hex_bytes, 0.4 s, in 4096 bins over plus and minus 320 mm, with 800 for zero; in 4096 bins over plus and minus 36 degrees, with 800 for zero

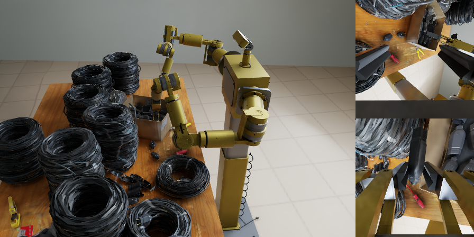R -162 1075 1674, -34 84 -42, 14 49 86, 26. L -120 916 1417, -9 76 65, -2 -65 76, 89. Camera 1326, 0 56 83, 100 0 0

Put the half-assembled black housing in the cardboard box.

7E8B397CE5FA73F932FFF800800800800800800001
